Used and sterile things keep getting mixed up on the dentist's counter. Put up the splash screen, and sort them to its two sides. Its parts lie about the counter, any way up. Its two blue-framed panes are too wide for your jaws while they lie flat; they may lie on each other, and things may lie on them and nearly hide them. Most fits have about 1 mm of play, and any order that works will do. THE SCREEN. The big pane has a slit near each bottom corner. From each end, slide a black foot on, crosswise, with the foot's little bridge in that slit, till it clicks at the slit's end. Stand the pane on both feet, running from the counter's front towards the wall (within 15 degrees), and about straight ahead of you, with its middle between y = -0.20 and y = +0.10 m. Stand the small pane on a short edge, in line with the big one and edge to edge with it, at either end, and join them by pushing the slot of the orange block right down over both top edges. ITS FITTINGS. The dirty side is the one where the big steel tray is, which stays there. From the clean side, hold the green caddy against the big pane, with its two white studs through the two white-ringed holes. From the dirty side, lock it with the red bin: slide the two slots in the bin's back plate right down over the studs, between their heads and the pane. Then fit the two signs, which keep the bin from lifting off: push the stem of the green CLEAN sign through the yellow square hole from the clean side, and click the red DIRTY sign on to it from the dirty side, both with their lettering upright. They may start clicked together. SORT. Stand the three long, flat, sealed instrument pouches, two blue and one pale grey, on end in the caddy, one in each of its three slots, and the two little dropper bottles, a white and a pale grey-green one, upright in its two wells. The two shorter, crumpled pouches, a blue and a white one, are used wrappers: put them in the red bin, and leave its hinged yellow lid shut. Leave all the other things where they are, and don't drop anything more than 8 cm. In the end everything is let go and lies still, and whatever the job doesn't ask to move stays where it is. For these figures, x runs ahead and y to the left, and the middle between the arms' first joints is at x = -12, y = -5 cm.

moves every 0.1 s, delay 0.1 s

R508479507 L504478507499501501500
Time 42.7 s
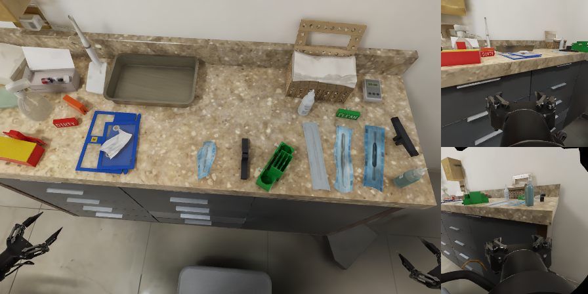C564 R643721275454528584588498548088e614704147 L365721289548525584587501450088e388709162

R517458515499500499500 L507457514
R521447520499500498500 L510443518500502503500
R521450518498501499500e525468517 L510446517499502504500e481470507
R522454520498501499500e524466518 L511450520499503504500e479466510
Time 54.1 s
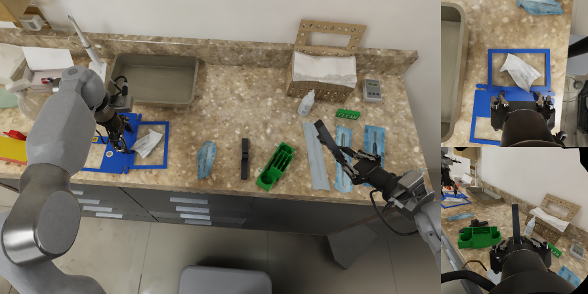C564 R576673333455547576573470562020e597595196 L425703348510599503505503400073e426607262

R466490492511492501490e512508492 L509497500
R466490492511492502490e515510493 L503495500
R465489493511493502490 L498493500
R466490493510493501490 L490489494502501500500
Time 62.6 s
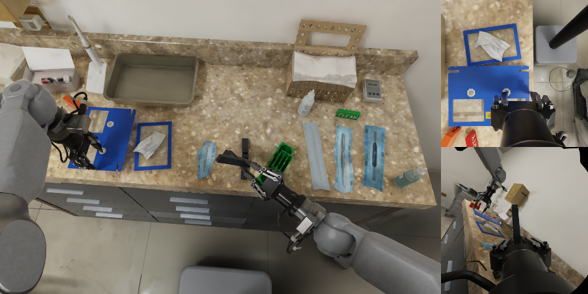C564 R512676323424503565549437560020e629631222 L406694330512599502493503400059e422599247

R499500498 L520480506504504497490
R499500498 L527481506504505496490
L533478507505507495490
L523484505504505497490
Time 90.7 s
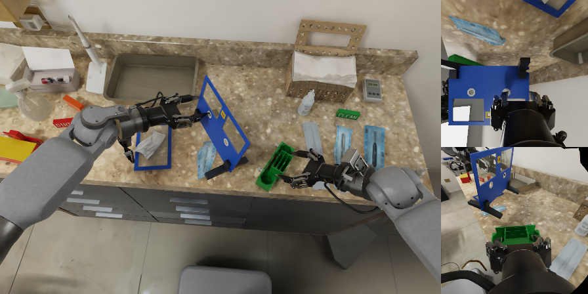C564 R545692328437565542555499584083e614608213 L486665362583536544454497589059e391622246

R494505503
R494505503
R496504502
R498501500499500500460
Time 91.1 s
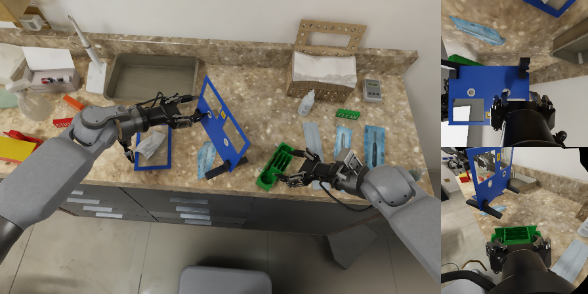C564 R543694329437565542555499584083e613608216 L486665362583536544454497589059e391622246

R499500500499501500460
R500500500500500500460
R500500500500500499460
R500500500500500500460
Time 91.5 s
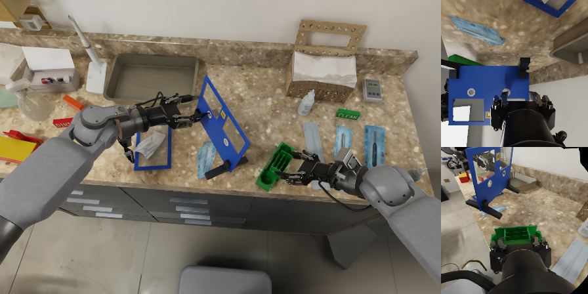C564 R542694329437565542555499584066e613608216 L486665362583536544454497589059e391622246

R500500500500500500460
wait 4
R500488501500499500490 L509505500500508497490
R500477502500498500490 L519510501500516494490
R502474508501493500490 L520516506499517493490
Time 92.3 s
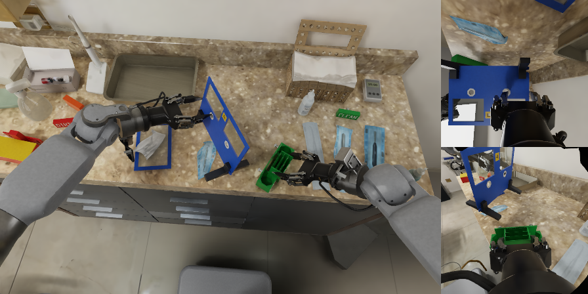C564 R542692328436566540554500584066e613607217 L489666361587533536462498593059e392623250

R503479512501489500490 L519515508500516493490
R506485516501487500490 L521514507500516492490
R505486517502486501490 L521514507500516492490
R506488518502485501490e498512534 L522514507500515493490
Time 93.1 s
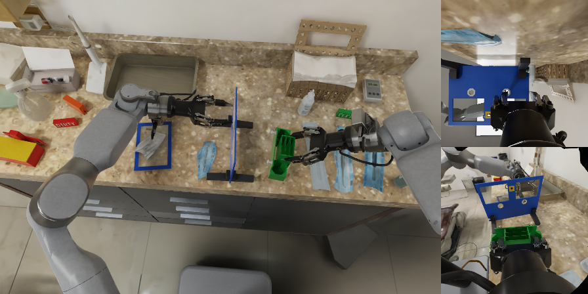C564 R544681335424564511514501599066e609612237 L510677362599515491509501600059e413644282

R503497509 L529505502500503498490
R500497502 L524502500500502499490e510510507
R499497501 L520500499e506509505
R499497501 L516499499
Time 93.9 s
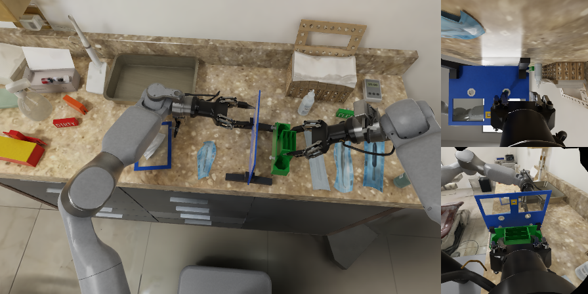C564 R545680338423564508510499599066e609615242 L526679362598511485515501599059e422650288

L508500499
L507499500
L508499499
L505498499e500506501
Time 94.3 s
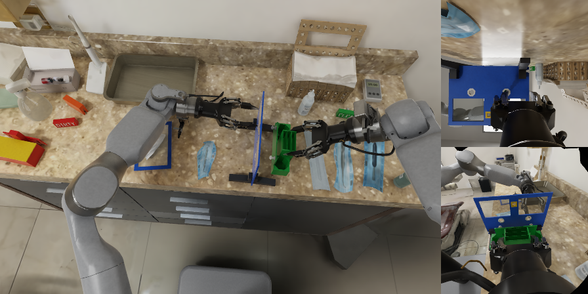C564 R545680338423564508510499599066e609615242 L528680362598511485515500599059e424650289

L502498499e498506501
L500498501
hold
hold
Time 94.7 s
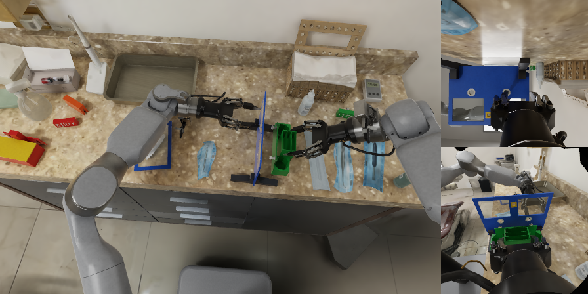C564 R545680338423564508510499599066e609615242 L529680361598511485515500599059e423652289

hold
hold
L500502500
L500505500
L500507500
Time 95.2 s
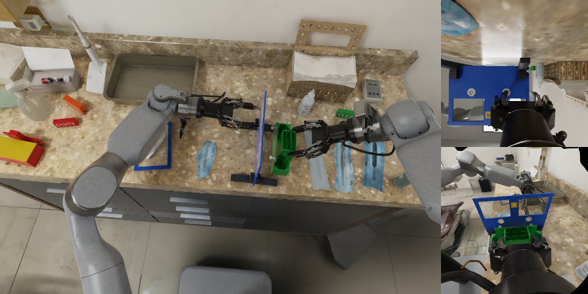C564 R545680338423564508510499599066e609616242 L529680361598511485515500599059e423652289

L500508500
L500508500
L500509501
L500508501
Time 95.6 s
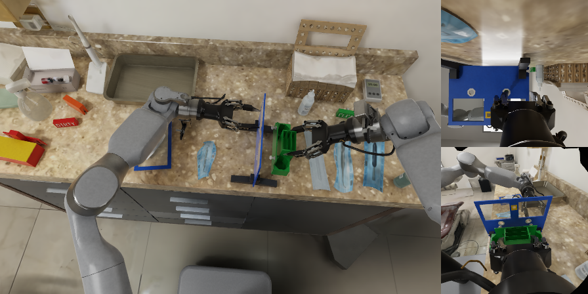C564 R545680338423564508510499599066e609616242 L529682361598511485515501599059e424653289

L499506500
L499505499
L500505499e497508501
L500506499e497508501
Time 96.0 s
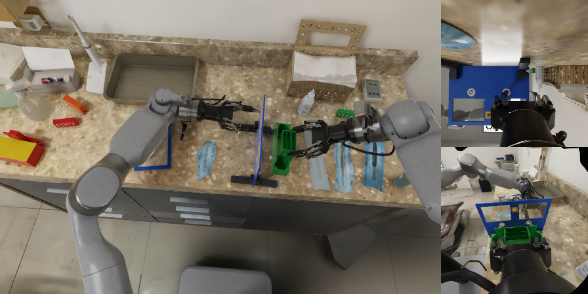C564 R545680338423564508510499599066e609616242 L530685362598511485515500599059e424654289

L500500500
hold
hold
hold
L500500500500500500514
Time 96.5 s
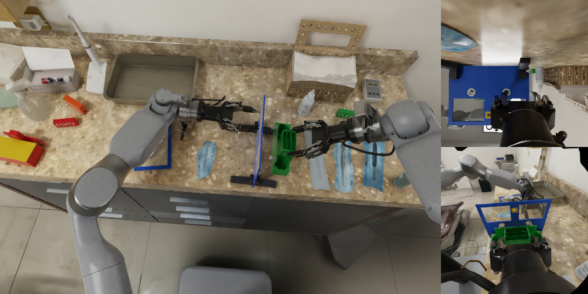C564 R545680338423564508510499599066e609616242 L530685362598511485515501599059e423656289

L500500500500500500507
L500500500500500500505
hold
hold
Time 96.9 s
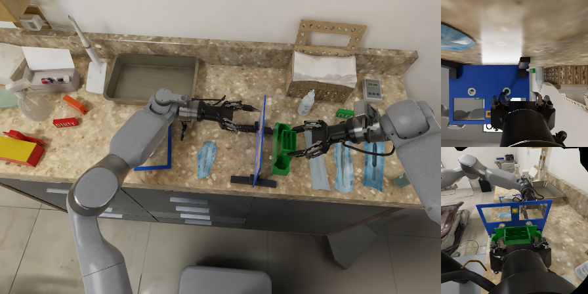C564 R545680338423564508510499599066e609616242 L530685362598510485515500599066e423656289

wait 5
L495501500
L490500501
L482492502
L477485504
L471480503500498501500
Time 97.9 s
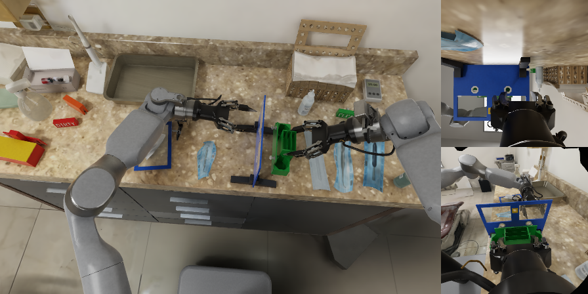C564 R545680338423564508510499599066e609616242 L525683362598511484516501599066e421655288

L468481502500496501500
L476487500500497501500
L476493496499496502500
L471495493498494503500
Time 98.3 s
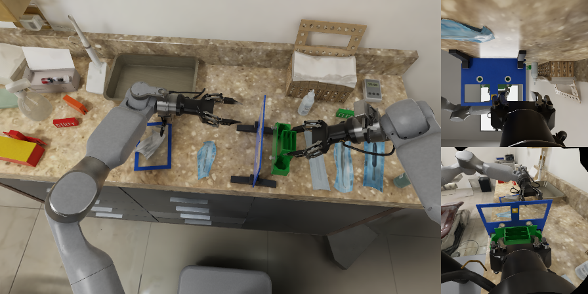C564 R545680338423564508510499599066e609616242 L514676363599512489511501599066e413651284

L463492494498492503500e463490473
L478495494498496501500e477497483
L480493493499496501500
L474494493498494502500
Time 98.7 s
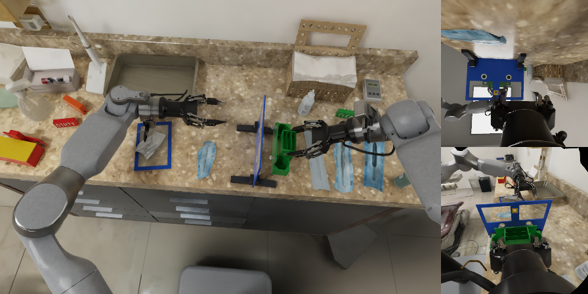C564 R545680338423564508510499599066e609616242 L502675361599515498502504600066e402647276

L463492494498492503500
L478497495499496502500
L480496494499496502500
L473498494498494503500
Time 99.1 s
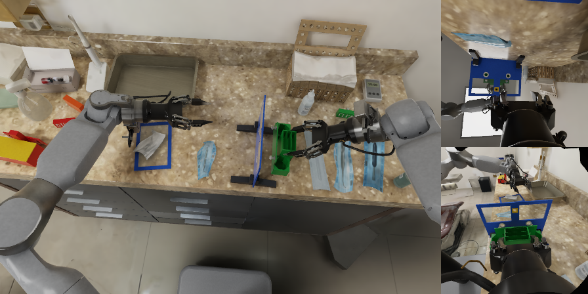C564 R545680338423564508510499599066e609616242 L491672360598518506493506600066e394645268

L463494495498492502500
L478496495499496501500
L479498495499496502500
L472499494498494503500
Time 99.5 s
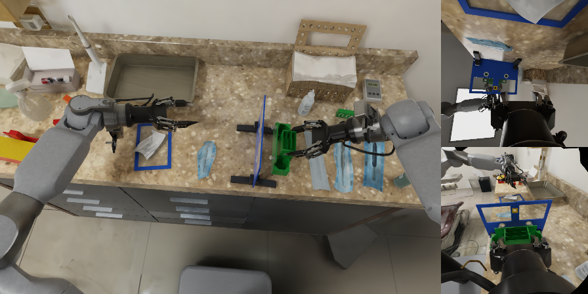C564 R545680338423564508510499599066e609616242 L480671358597521514484509598066e386643258

L463496495498492503500
L478498495499495502500
L480498495499495501495
L472500494498494502495
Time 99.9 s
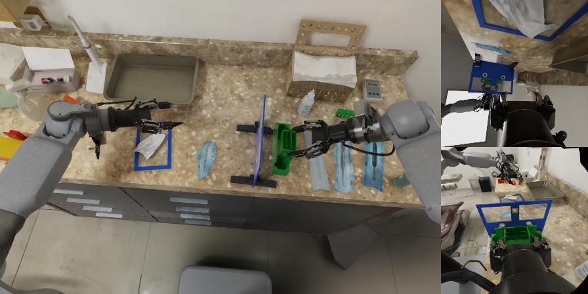C564 R545680338423564508510499599066e609616242 L468670357594525522475510596065e380643250

L463498495498492503500
L478498496499495502500
L479498495499496502500
L471501494498494503500
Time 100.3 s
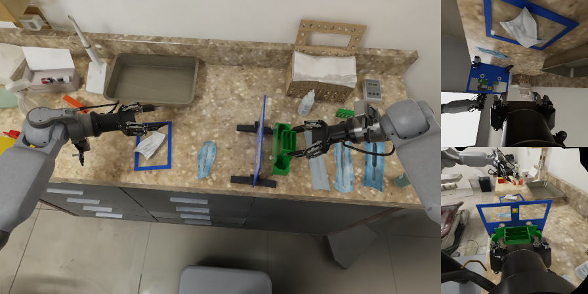C564 R545680338423564508510499599066e609616242 L457670355591529529466512593061e376645242

L463498495499492502500
L478498496499495501500
L479498496499495502500
L472500495498494503500
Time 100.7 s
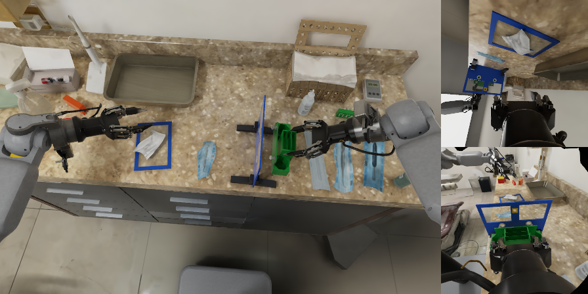C564 R545680338423564508510499599066e609616242 L445670354587533536458513590061e372648234

L464498495499492502500
L478498497499495501500
L478498497499495501494
L470500496498494503494
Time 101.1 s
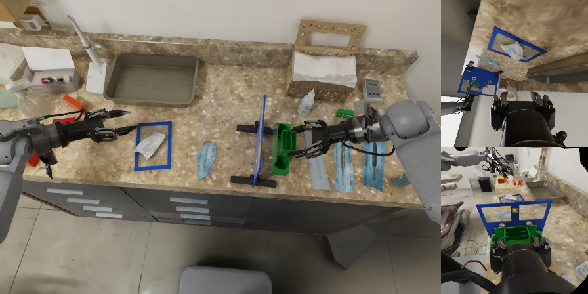C564 R545680338423564508510499599066e609616242 L434670352583536543450514585060e369652228

L463499495499492503500
L477497497500495502500
L478497497499495501500
L470500495498494502500
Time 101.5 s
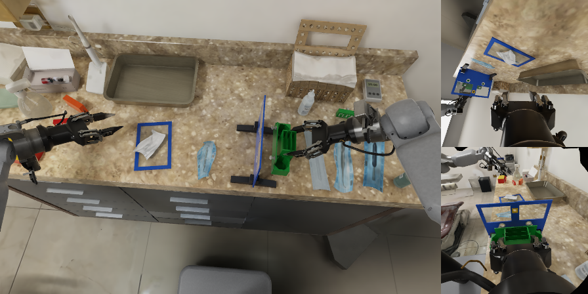C564 R545680338423564508510499599066e609616242 L422670351577541549442514580056e367656223

L463499495499492502500
L477498497499495502500
L478497497499495502500
L470499496499494503500
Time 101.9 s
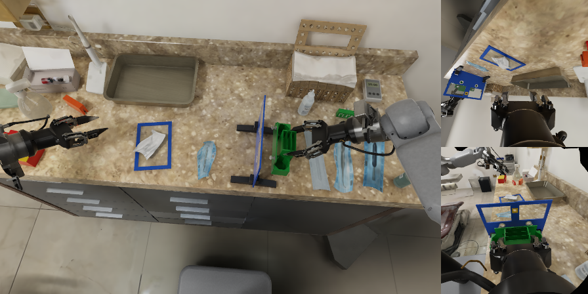C564 R545680338423564508510499599066e609616242 L411670349571545554435514574056e366660219

L463498495499492502500
L477497497500495501500
L478496497500495501494
L470499496498493502494
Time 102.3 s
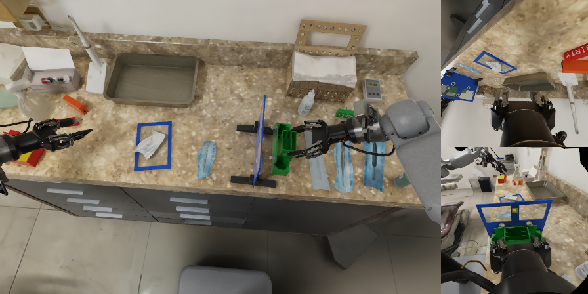C564 R545680338423564508510499599066e609616242 L400671347565548559428513568055e365664216

L463498495499492502500
L477497497500495502500
L477498497499495501500
L470500496498494502500
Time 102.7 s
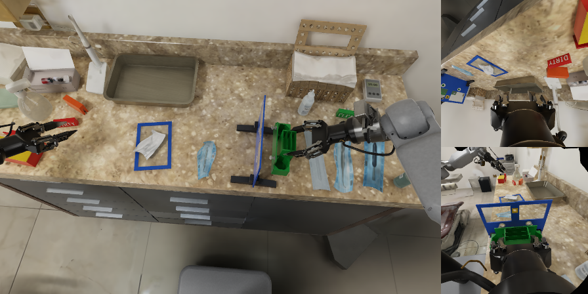C564 R545680338423564508510499599066e609616242 L388671346558552563422512561050e365667215

L462500495499492503500
L477499497500495502500
L478500497500495501500
L470503496498493502500
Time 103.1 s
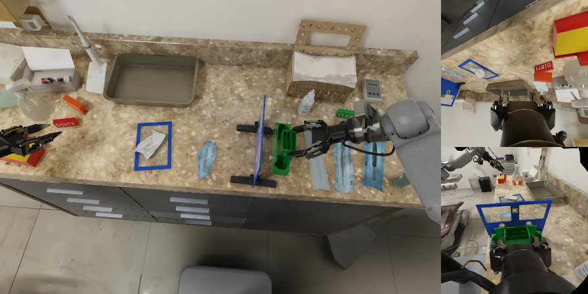C564 R545680338423564508510499599066e609616242 L377672344550555567416510554050e365669214

L463503495498492502500
L477501497499495501500
L478502496499494501500
L470507495498492503500
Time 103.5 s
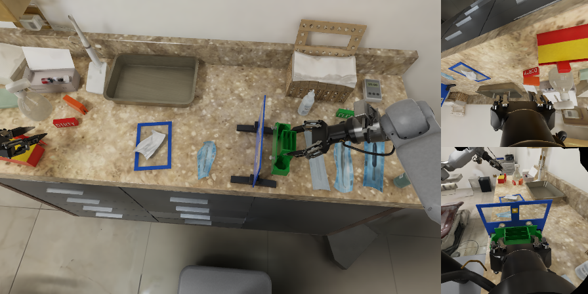C564 R545680338423564508510499599066e609616242 L365673343543558569412509547050e365669214

L463507494498490503500
L479504496498493501500
L479506496498493501500
L471510495497491502500
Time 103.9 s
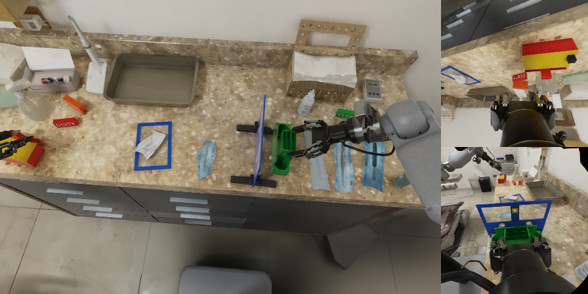C564 R545680338423564508510499599066e609616242 L354675342536560571409507540050e365670213

L467510494497490502500
L478506496498493501500
L482506497498494501500
L482506497498494502500
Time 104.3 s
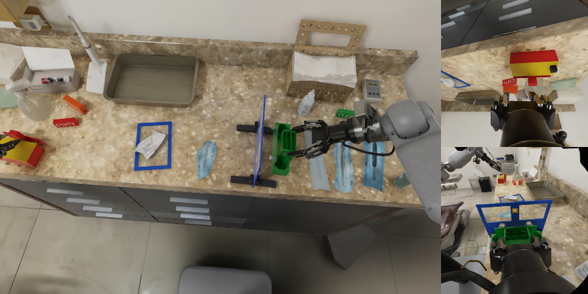C564 R545680338423564508510499599066e609616242 L344678340529563572406505533050e365670213

L483505497499494502500
L486504497499495501500
L489504497499496501500
L491503498499496501500
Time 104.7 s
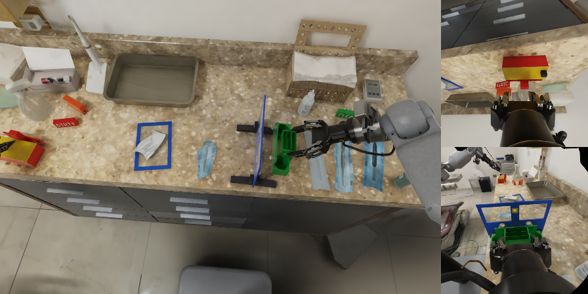C564 R545680338423564508510499599066e609616242 L338680340524564573404504528050e365670213

L492503498499497500500
L492504498499497500500
L492503498499497501500
L493502499499497501500
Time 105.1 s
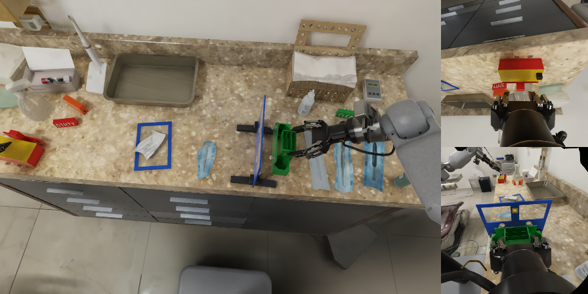C564 R545680338423564508510499599066e609616242 L335681339521565573403503525050e365670213

L495502499
L498501499
hold
hold
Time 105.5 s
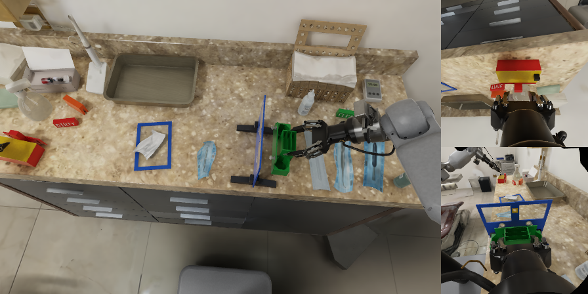C564 R545680338423564508510499599066e609616242 L333681339520565573403503524050e365670213

hold
hold
L501507508
L503513515
L504516515
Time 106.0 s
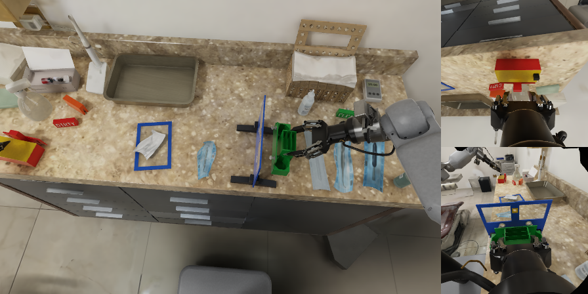C564 R545680338423564508510499599066e609616242 L333682341519565574403503523050e365670213

L503513512
L502509508
L501508507
L501507506
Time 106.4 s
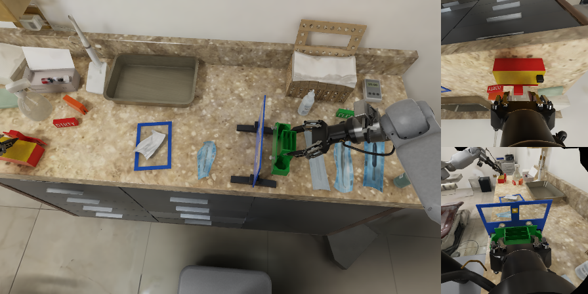C564 R545680338423564508510499599066e609616242 L334686345519565574403503523050e365668215

L501507505
L501506505
L501506506
L501506506
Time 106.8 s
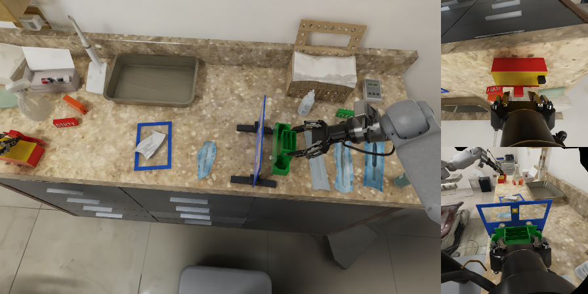C564 R545680338423564508510499599066e609616242 L335689348519565573403503523050e365667216

L501504503
L501502501499500500460
L500501501500500500460
L500501501500500500461
